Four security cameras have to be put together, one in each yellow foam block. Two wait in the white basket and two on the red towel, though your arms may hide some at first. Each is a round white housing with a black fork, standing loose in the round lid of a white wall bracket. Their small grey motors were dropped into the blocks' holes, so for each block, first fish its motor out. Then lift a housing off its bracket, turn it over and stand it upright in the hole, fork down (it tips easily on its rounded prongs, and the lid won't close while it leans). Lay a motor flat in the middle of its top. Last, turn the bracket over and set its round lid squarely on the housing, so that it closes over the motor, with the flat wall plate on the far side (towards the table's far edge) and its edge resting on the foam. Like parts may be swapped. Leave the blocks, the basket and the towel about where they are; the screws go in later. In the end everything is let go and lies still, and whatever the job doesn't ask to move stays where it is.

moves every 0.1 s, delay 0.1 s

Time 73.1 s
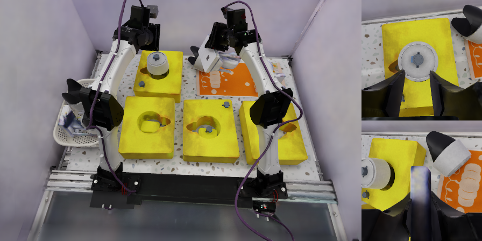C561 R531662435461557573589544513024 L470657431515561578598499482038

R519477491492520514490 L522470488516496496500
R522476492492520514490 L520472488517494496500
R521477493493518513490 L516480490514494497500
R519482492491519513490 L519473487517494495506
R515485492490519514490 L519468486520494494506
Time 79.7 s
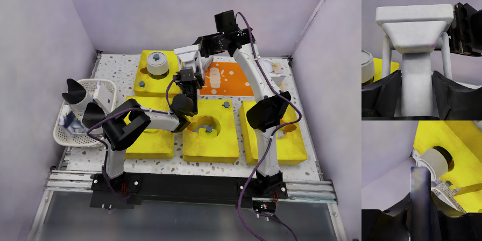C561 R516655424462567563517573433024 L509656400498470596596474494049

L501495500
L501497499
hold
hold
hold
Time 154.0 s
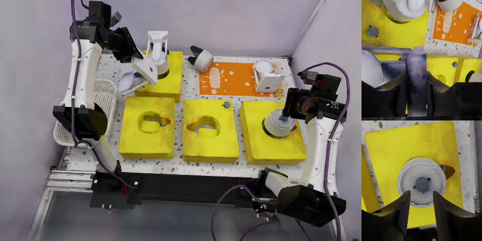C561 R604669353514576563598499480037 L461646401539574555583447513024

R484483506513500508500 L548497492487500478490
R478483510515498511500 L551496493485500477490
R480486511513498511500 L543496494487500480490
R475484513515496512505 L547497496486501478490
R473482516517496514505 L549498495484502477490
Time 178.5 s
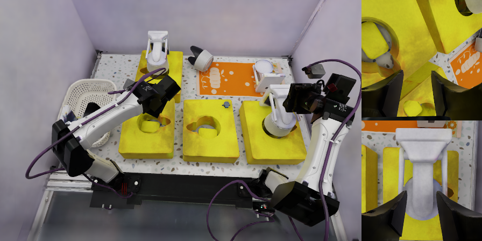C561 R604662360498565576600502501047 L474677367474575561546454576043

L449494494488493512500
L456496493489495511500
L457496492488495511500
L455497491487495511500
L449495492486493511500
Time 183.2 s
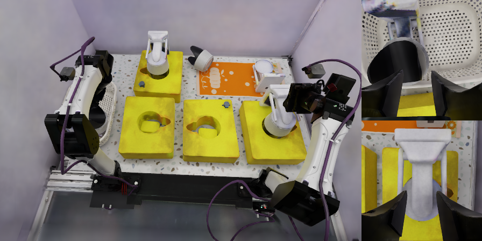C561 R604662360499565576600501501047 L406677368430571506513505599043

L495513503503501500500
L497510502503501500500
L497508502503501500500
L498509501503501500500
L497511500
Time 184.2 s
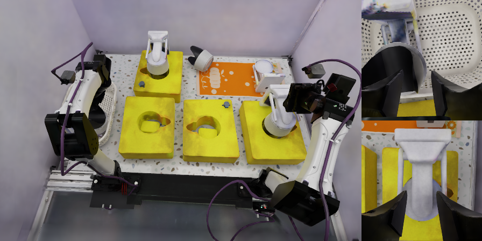C561 R604662360499565576600501501047 L403683370430571507514504599043

L500503499
L501503499
L501503499
L501502500
L501502501
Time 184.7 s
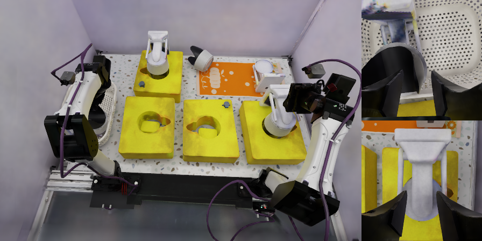C561 R604662360499565576600501501047 L403683369430571509514502599043

hold
hold
hold
hold
R496497501500499502500 L502501499500500499479
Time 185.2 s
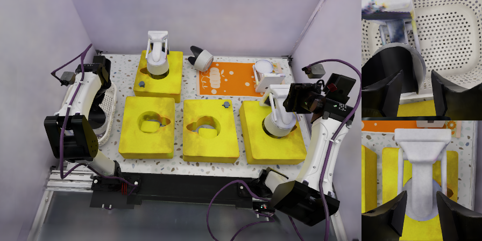C561 R604662360499565576600501501047 L403683369430571509514501599043

R492495501501499503500 L503501499500500499479
R485490503502498507500 L504501499500500499484
R477485504503497510500 L505502499
R468480505504496514500 L505502499
R462474507505495516500 L505502499
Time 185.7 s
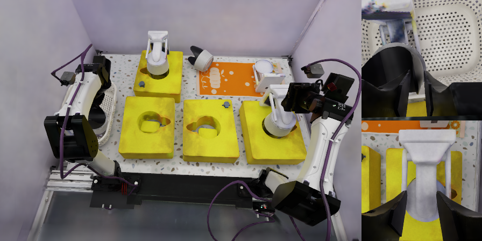C561 R602662361496565576600505501047 L403683369430571509514501599021

R458473508505494519500 L505501499500499499478
R456474509504494521500 L505501499500499499478
R456479510503494522500 L504501499500500499488
R456480512503494523500 L504501498498500500491
R457480515503493522500 L502495495501499500491
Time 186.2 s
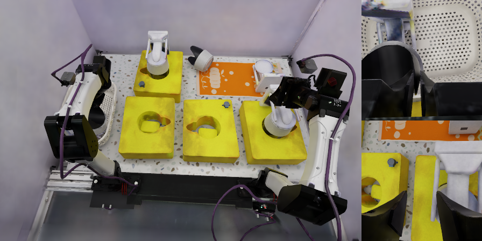C561 R588658364479561577597525507047 L403683370430571510514500599009

R458481517503493522500 L500488494503499500491
R459484519503493522494 L496481492507498501491
R460485519503493522494 L494474490510497501491
R460487518502492522494 L494463488513497501491
R460490518501492523500 L495457488513497501491
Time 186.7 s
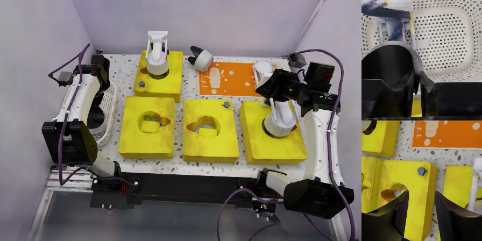C561 R575656371461553576588546513041 L404679368430570513513494599009

R462491517500492522500 L500453492512499500491
R463490516500492521500 L506449499511501498491
R471488512501493517500 L507454504510501498491
R470487511501492517500 L516459507513504495491
R469488511501492517500 L527465507515507492491
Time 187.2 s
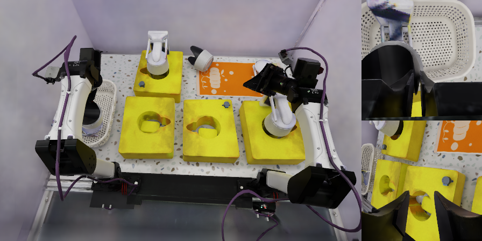C561 R564656377446544572575564517039 L404665366431569521513482598009

R473490509501493514500 L526472507514507492491
R471491510500492516494 L530470510518507490491
R470490511500491517494 L533470513521508488491
R465489512499490519493 L541474517523510485491
R463489512498489520500 L546475521526511483491
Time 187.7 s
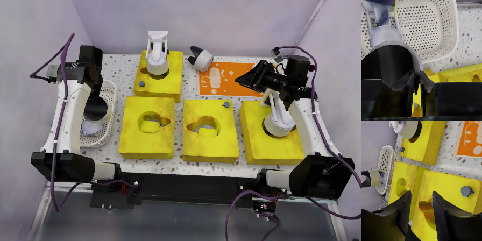C561 R555656382435535568562576521034 L415658366442573536520469593009

R463487511498489520500 L547479525527510481491
R464485511499489520500 L548485528526510480491
R464484510499489520495 L550490530525510479491
R464484509499488520495 L552489532525511478491
R464484508499488520500 L554487533526511477491
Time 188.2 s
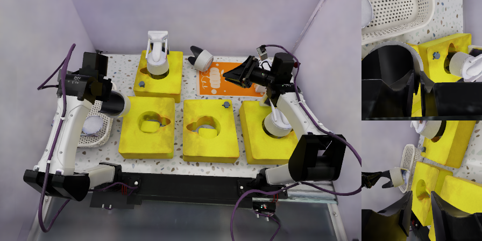C561 R542656388423522559542588522028 L431657368463573558522446581009

R466484507498488520500 L555483533527511476491
R467484506498488519500 L556481534528511475491
R468483505498488518500 L557480534528511475491
R478483502500491514500 L543476530523508480491
R478481501501491513500 L544472529524508479491
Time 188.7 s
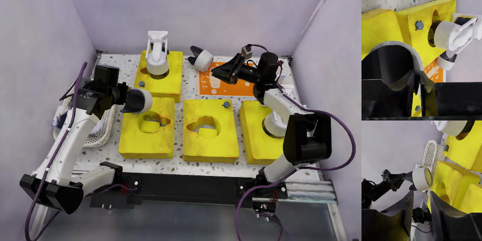C561 R531656393413508549520596519027 L449661373488568573518430569009

R478478502501491514500 L546468529525508477491
R473480503501490515500 L553469527527510474491
R471481504500489516500 L556466525527512473491
R479479502502492512500 L542461523524509477491
R484474501504493512500 L539455522524508477491
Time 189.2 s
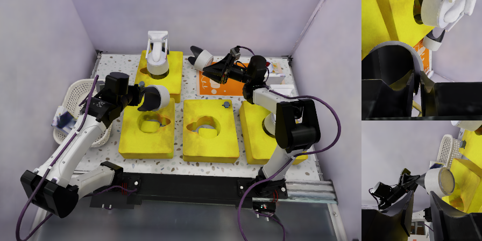C561 R522657396409497542503599514027 L463664377508558581509419558009

R487472499505494511500 L537452520524508478491
R487474500505494510500 L538456517523509478491
R489480499504495507500 L530460513520507482491
R490483499503495506500 L526459512519506483491
R491482500503496506500 L524458512518506484491
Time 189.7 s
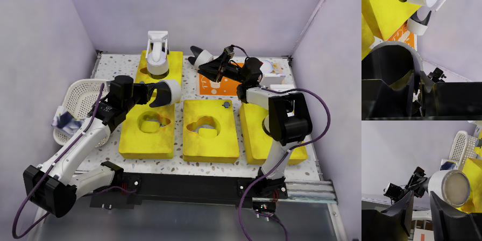C561 R518655397408488537493599514027 L473661379521547586500412548009

R491483501503496506500 L524460511517506484491
R491486500503496505500 L523462510516506485491
R493487500503497504500 L521464509515505486491
R493486500503497504500 L520466509514505487491
R493485500503497504500 L520466508514505487491
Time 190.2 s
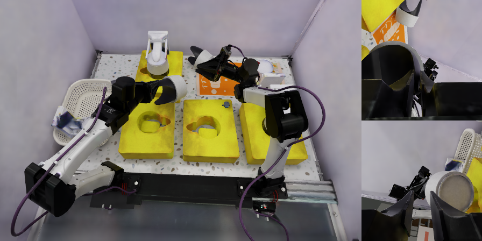C561 R516654397407484534488598513027 L477659381527539588494410542009

R492486500503497505500 L520466508515506487491
R493488500503497504500 L518467507514505488491
R494488500503498503500 L515467506513504489491
R496487501503499502500 L512466506512504490491
R497486500504499502500 L510467506512503490491
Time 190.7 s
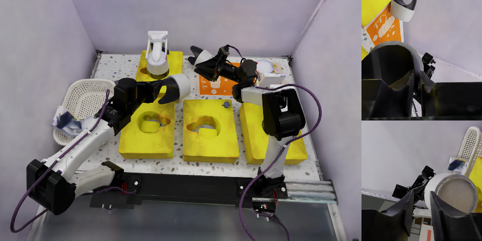C561 R514653397407481532485598512027 L480658381531535588491409540009

R497487500504499502500 L509469506511503491491
R497487500504499502500 L509469506511503491491
R497489500503499501500 L508471505510503492491
R498495500 L506474505509502494491
L504477504508501495491
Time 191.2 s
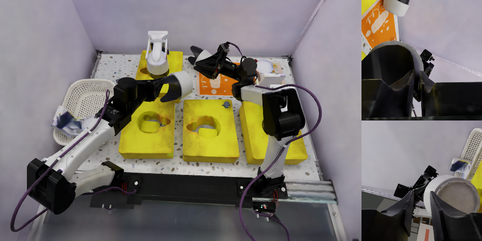C561 R514650397407479531483597516027 L482656382535531588487408537009

R500502501 L502481504507500496491
R500502501 L501485503505500497491
R500502501 L500489502504499499491
L499494501
L499497501
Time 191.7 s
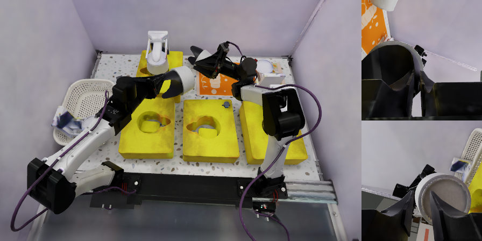C561 R514650397407479531483597516027 L483651382537524590484407532009

L499498500
hold
hold
hold
R502500497499502502500
R504499494499503504500
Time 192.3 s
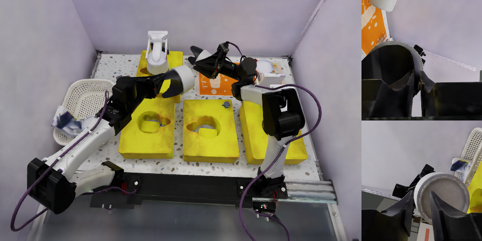C561 R514650397407479531483597515027 L483651383536524590483407531009

R504498490499505506500
R503497486499507507500
R498492485500507506500
R494485484503506506500
R496478486505505505500
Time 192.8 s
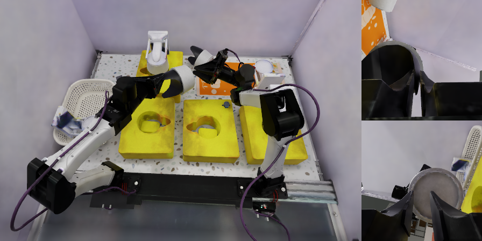C561 R513655395408479534481598509027 L483651383536524590483406531009

R498477488506504504500
R500480490505504504500
R500483490505504503500
R498485489504504503500
R499488490505504502500
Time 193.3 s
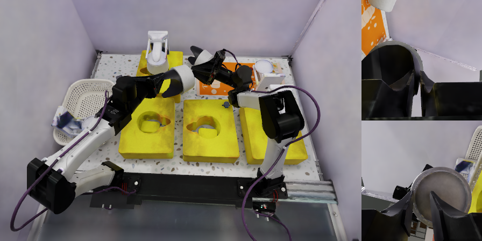C561 R510652393409477535479597510027 L483650383536524590484406531009

R500491493505504502500
R502492494505503502500
R502492493505503502500
R502492493505503502500
R502492493505503502500
R502492493505503502500
R502492493505503502500
